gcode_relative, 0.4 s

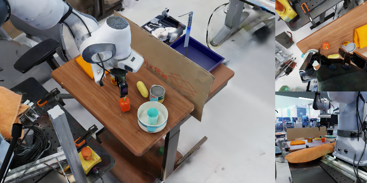R 515 -99 141, 0 3 -100, 42 91 3, 78. Camera 17 -771 1175, 41 46 -78, 75 -66 0

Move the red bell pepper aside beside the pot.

G91 G1 X1.2 Y-1.9 Z-15.4 A-0.5 B0.4 C-1.0 S78.3
